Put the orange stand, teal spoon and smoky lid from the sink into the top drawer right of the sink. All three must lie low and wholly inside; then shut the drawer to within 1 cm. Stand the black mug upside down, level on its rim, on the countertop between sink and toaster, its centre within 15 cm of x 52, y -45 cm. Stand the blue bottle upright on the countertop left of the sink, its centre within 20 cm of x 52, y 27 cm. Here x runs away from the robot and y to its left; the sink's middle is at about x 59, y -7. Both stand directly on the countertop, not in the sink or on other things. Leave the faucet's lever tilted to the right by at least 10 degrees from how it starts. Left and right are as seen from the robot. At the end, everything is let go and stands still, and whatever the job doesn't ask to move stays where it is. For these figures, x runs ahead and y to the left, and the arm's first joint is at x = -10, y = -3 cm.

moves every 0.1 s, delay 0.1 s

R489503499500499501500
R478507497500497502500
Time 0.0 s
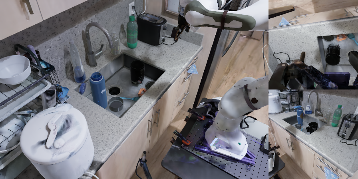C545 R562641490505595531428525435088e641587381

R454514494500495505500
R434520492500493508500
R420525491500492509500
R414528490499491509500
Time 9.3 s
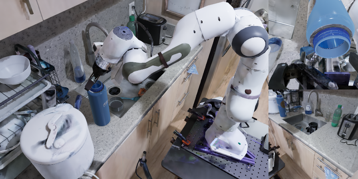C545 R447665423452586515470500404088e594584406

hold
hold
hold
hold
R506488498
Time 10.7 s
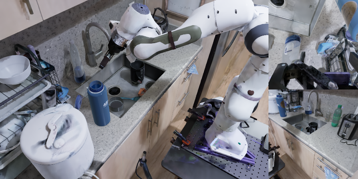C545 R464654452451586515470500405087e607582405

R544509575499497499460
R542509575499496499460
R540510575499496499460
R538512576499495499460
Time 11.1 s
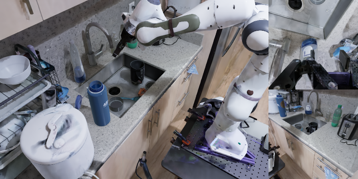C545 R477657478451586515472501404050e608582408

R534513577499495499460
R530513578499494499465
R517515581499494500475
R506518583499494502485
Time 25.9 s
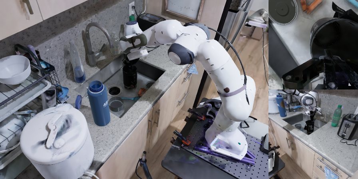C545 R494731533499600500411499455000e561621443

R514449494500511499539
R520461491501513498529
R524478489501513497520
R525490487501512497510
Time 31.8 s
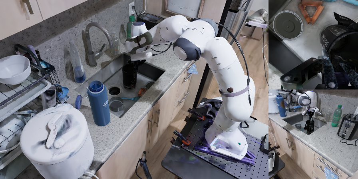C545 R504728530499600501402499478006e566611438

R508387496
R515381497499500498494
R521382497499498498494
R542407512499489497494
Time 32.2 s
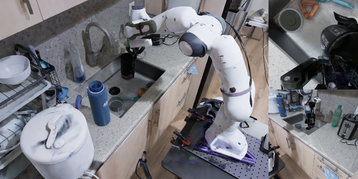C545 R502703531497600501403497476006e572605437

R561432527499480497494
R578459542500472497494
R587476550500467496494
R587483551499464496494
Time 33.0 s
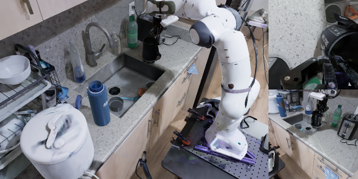C545 R540686558497600501432499426006e586603446

R574487550499460497494
R562492542499466497494
R550496534499472497494
R528502520499482498494
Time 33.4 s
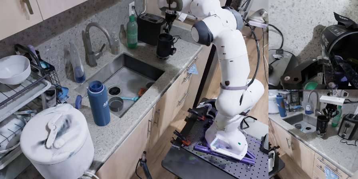C545 R559687571498600500461499408006e591607455

R512504508499489498494
R502502500499495498494
R500501496499498498494
R503501496
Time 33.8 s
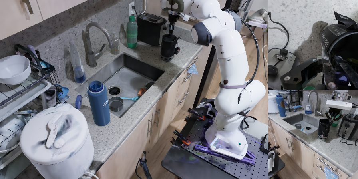C545 R565691577498600500476500403006e593612460

R505501497
R505501497
R505501497
R505501497
R505501497
R505501497
R505501497
R505501497
R505501497
R505501497
R505501497
R505501497
R505501497
R505501497
R505501497499500498524
R505500497499500498524
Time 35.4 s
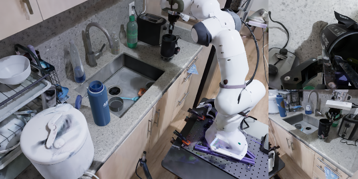C545 R565691577498600500476500403007e593612460

R505500497499500498523
R505496497500500498513
R504478498
R504464498
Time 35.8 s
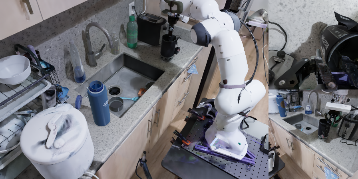C545 R565694577499600499476498403030e593613461

R512455492502500505500
R520452485502500510500
R531461476503500517500
R536473468504500523500
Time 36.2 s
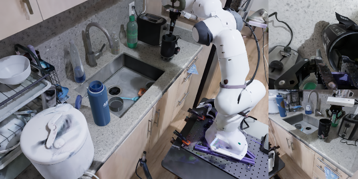C545 R567685578495600502477501403030e595610459

R537485464505500527500
R534493460505500529500
R530497458506500529540
R526498459507500528540
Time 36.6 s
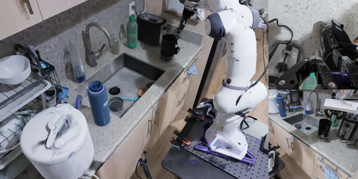C545 R579680574470595506477499403031e605599451

R523499461507500527539
R522499463508500527529
R520501467508501527520
R520502469508501527510
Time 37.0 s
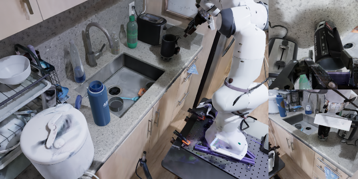C545 R588682566445583511478498403066e614594445

R516505471507500527500
R512507472507499527500
R506509477507499527500
R502512482507499526500
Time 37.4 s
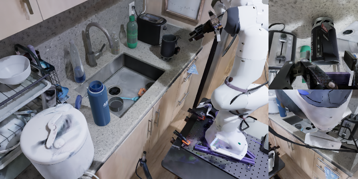C545 R595685561426565517477500403072e619593444

R497518487506499526500
R494523491506499525500
R491526495506499524500
R490525497505500522500
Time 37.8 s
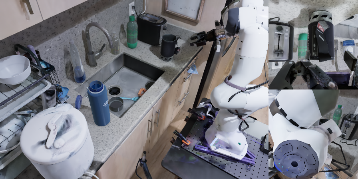C545 R596691557412543521477500403072e623597449

R491519499504500519500
R491514500504499516500
R493508501504499514500
R494503503504499512500
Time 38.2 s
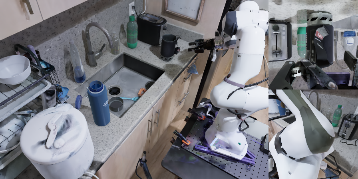C545 R595700556407528522477499403072e626603457

R495501503503499510500
R495501503503499509500
R496498502502499507500
R496499502502499507500
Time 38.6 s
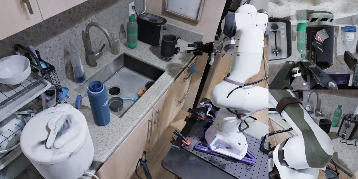C545 R593703557404518523477499403072e628608461

R496499502503499507500
R497499502503499507500
R497498501502499506500
R498496501501500505500
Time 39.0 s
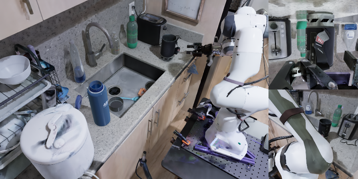C545 R593705557404514523477500403072e629610463

R498493501501500504500
R498492501501500503500
R498491500501499503500
R499491500501499503500
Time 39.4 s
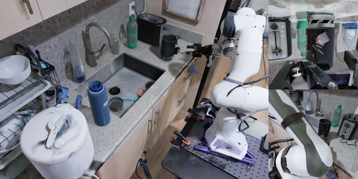C545 R592706557403513523477500403072e630612464

R499493500
R500496500
hold
hold
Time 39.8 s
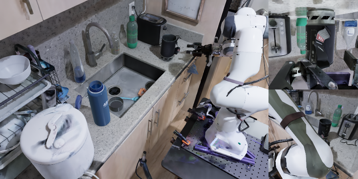C545 R592704557403510522478500403072e630612464

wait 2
R493501504500498500500
R486501507500496500500
R472503512500495500500
R459505515499494499500
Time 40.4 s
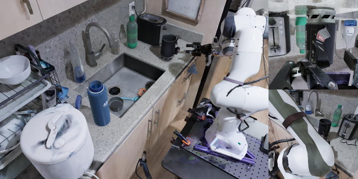C545 R591703558403509521479500402072e630612465

R455508514499495499500
R456509513498497498500
R466510511498499497500
R476510509498501497500
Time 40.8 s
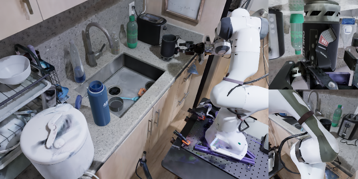C545 R578703561401507515485502401072e627615467

R488508508498502496500
R495506506498502496500
R499506505498502496460
R500505505498502496460
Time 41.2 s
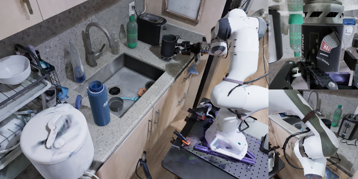C545 R573704561401507515485501401072e625616468

R500505505498502497460
R500505504498501497460
R499504503498501497460
R498503502498500498461
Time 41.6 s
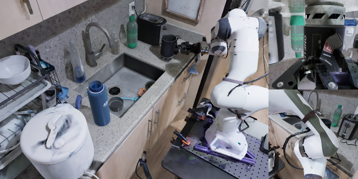C545 R574705562402508516484501401034e625616468

R498502500499500498470
R499502499499500498471
R500502499499500499471
R501502498
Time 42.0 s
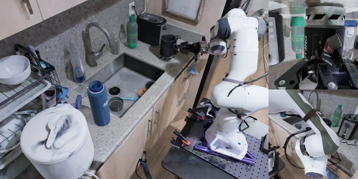C545 R573705563402509516484500401030e624616468

R501502498
R501502498
R501501498
R501501498
R501501498
R501501498
R500492498497500500490
R500482498493501501490
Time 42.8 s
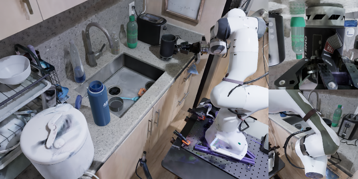C545 R573705563402510516484500401030e624616468

R497478498479501504490
R495475498467502507490
R493474497457502510490
R491473497452503511490
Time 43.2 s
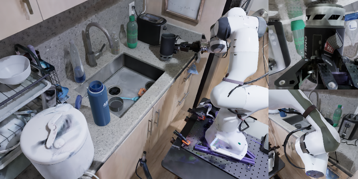C545 R573703564402511517481476405030e623614467

R491475498450503513490
R491476498449503515490
R490478499448504516490
R490479500448504517490
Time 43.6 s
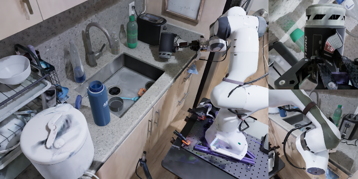C545 R571701564402511516481435426030e623614467

R490479501448505519490
R491479502448505519490
R492480503448505521490
R492481503448505521490
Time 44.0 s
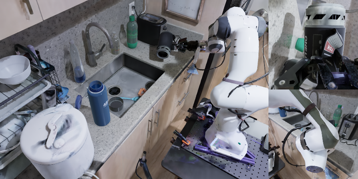C545 R568700564402507517490403480030e622614467

R493482504448506523490
R494483505448506523490
R494484505448506524490
R495485506449506524490
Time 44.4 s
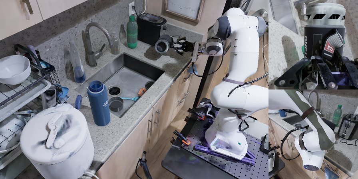C545 R566700565402501521507406535030e622614467

R494487506449506524490
R495489506449506524490
R495493506449506525490
R495496507449506526490
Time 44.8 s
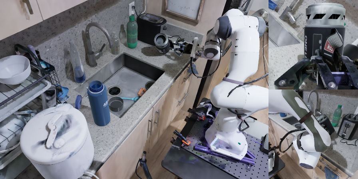C545 R563702565404497529525441576030e622614467

R496499507454506524490
R496501507459506523490
R498505507473504518490
R500509507485503513490
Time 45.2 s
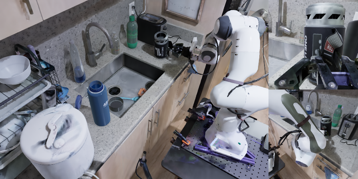C545 R562707565407496537537487592030e622614467

R502507508494502510490
R502504509498502508490
R502499509500501507490
R501499509501501506490
